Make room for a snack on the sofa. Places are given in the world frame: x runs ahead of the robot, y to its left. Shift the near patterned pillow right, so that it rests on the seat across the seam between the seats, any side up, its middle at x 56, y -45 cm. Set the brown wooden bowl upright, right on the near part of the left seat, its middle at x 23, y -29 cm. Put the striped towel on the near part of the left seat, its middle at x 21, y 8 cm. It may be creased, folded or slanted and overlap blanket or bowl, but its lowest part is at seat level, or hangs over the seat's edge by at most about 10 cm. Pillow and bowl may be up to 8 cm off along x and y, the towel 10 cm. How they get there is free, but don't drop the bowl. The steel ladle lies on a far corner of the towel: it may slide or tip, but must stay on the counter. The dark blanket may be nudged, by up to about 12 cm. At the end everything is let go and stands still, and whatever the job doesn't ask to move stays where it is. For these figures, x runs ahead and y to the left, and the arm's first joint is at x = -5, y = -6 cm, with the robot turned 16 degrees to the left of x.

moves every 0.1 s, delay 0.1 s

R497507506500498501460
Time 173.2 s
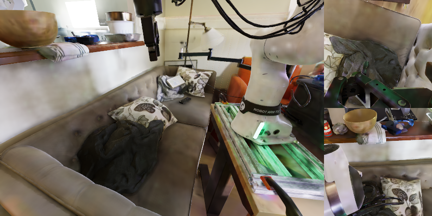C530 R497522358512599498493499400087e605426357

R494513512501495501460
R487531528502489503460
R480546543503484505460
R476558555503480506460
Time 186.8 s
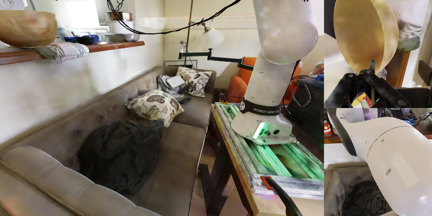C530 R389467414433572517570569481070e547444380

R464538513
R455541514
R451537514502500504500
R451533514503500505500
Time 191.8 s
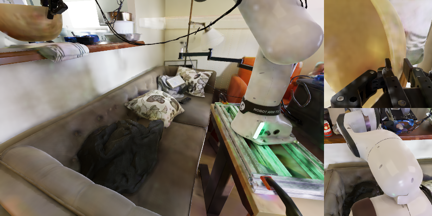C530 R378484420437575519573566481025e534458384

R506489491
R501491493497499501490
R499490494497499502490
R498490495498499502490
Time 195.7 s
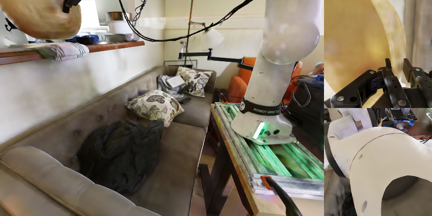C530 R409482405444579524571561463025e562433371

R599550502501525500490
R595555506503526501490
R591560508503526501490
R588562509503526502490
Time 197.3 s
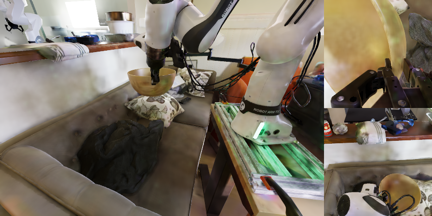C530 R491553404488582555511556418025e588426350

R574560514506525499490
R569563514505523498490
R560565513505520498490
R554568513504518498490
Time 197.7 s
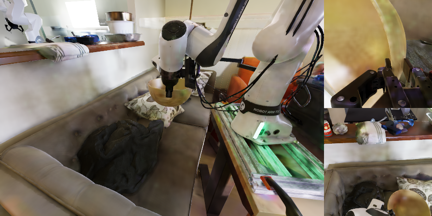C530 R513573405503581558489558419025e579427358

R545571511503516498490
R537574511503514499490
R528576511502511499490
R522579511503509499490
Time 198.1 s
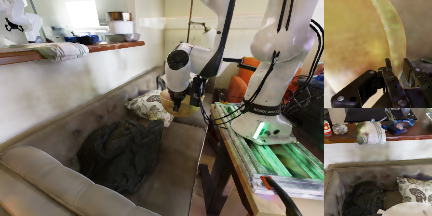C530 R525592407512581557477559422025e566434380

R519580510503507498490
R517580508504506498490
R518575506504504499490
R520569506504503499490
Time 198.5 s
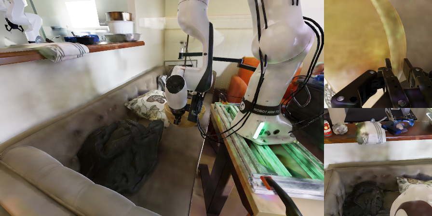C530 R529615410517582555471558423025e552452400

R525557506504502499490
R529547507505501499490
R528536506505500500490
R526527506505499500490
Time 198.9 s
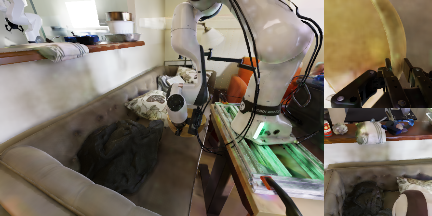C530 R534634411520582554469557424025e543469410

R521519504505499500490
R517513504505498500490
R513508503505498500490
R512504502505498500490
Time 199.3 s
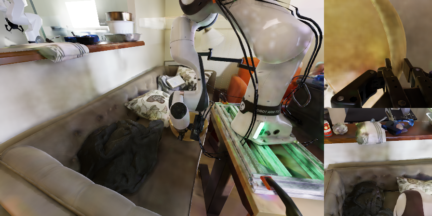C530 R537642411521582554469558424025e541477413

R511501501505498500490
R511499501504498500490
R512497501504498500490
R512496501504498500490
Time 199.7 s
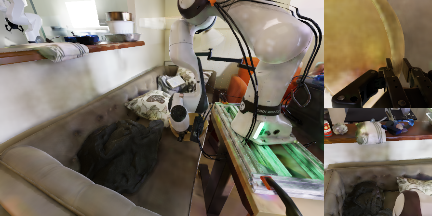C530 R537644412520581555469558425022e539480413

R513495501504498500490
R513494501504498500490
R513494501504498500490
R512494500503499500490
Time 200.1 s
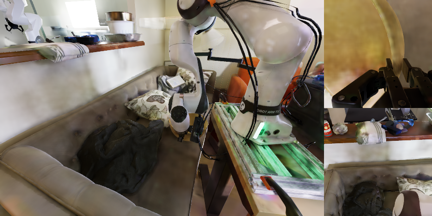C530 R537645412520581556470559425022e539481413

R509493499
R505494500
R501494501
R499495502
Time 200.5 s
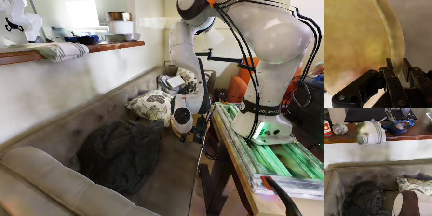C530 R540645411520580557470560426022e539481413

R498495502
R498495502
R499496501
R499498500
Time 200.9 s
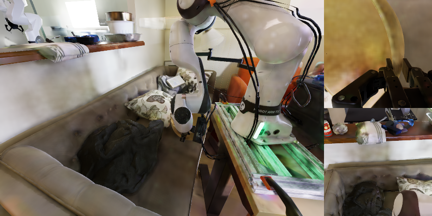C530 R540644412520579558470561427022e539480412

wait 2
R500502498
R500502498
R500502498
R500502498
R500502499
R500502499
R500502499
R500501499499500500540
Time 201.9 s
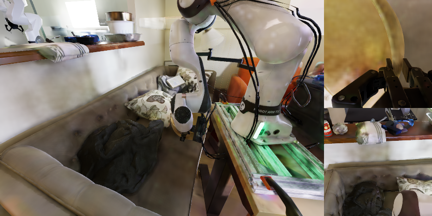C530 R540643412519579558470561427022e539479412

R500501499500500500540
R500501499500500500540
R501502499500500500538
R501502498499500500528
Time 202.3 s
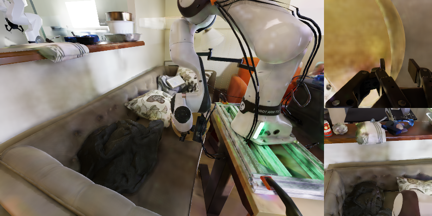C530 R540643412519579558470561427041e539479412

R501502498499500500519
R501502498499500500509
R501502498
R500502499
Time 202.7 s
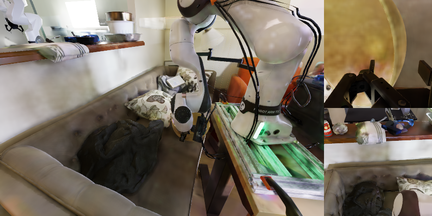C530 R540643412519579558470561427070e539479412

R500502499
R500502499
R500502499
R500502499
R500502499
R500502499
R498495494
R496487488
R490469480
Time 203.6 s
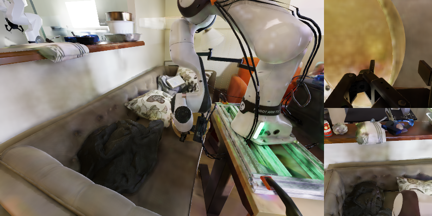C530 R540643411519580557470560426070e539478412

R485451473
R476431478
R469417486
R463409496503498499500
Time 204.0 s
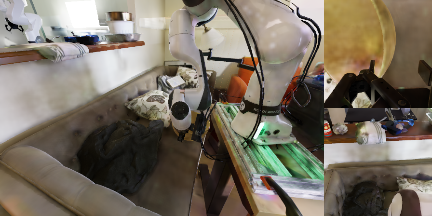C530 R535633403520581556469559425070e541470407

R461406502503498499500
R458407505503495500500
R456409507502493500500
R454414509502490500500
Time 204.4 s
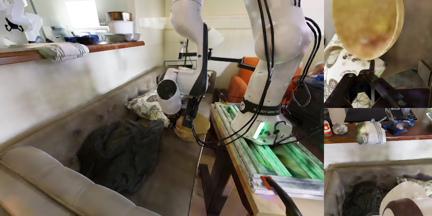C530 R521609402518580557470560426070e549450394

R452418510503487500500
R448423511503484500500
R444428512504481499500
R438432513504478499500
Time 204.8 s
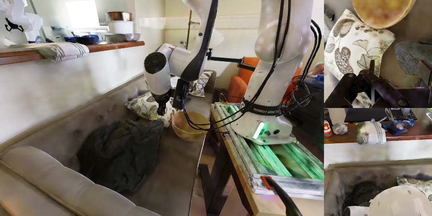C530 R506589404511579561478561424070e559437381

R433435514504475500500
R430437513504474500500
R429438513504473500500
R428438514504473500500
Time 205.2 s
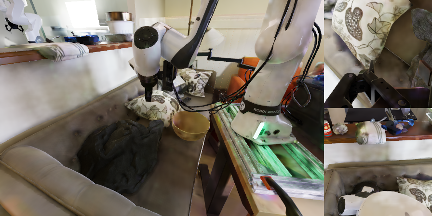C530 R483568407492576565498565424070e567431372

R427439515505472500500
R426439517505472500500
R426440517505472500500
R425440517505472500500
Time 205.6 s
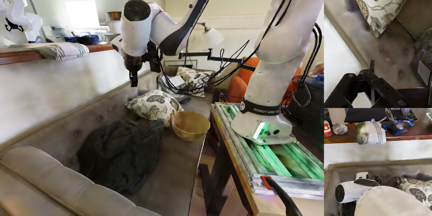C530 R461550410473573563519568429070e570430369

R425441517505472500500
R424442516505472500500
R422445516505472500500
R420447515504473500500
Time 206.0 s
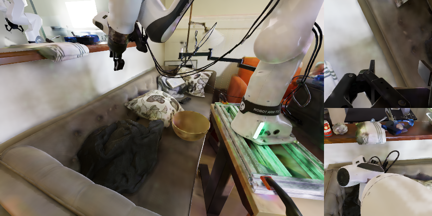C530 R440531413455569557537572441070e569430371

R419449515503473500500
R418450515502473500500
R417449516502472500500
R422454515501474501500
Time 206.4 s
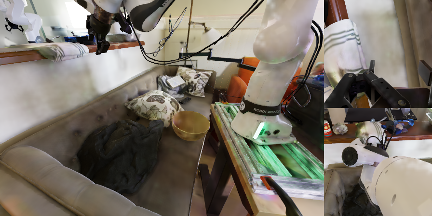C530 R419514416441566546551575458070e564434378

R427457514501476501500
R442469511500482501500
R455478509499487501500
R471489508498492501500
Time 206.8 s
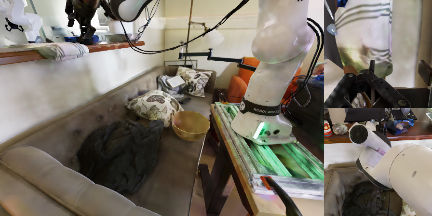C530 R401501419432565534559576472070e558440387

R482495506498496500500
R490498505
R494499504
R496499504
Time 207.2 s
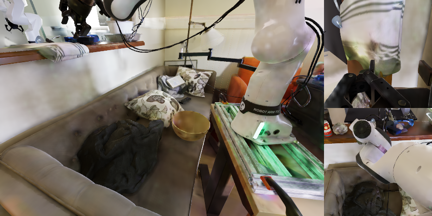C530 R396499420429564531559577475070e555443391

R497499504
R498500505
R499501504
R500501502
